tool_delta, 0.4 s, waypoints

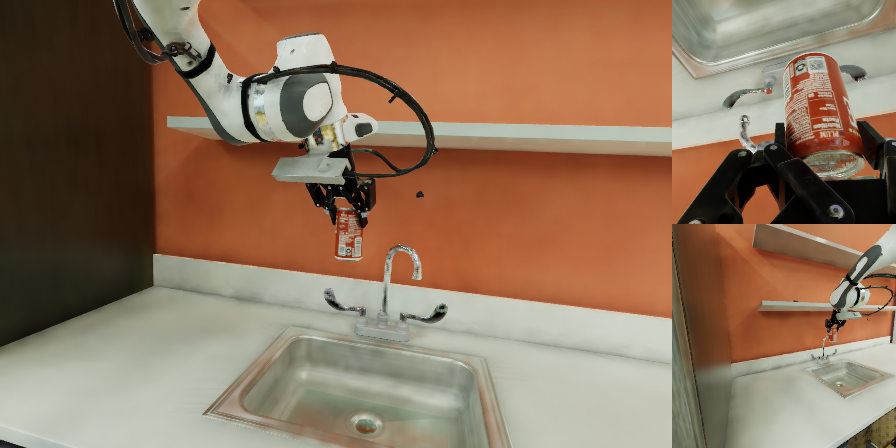R 33 104 727, 28 87 41, -86 4 51, 57. Camera 519, 1 15 99, 100 -5 0

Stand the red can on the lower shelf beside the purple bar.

R439544336492500493460
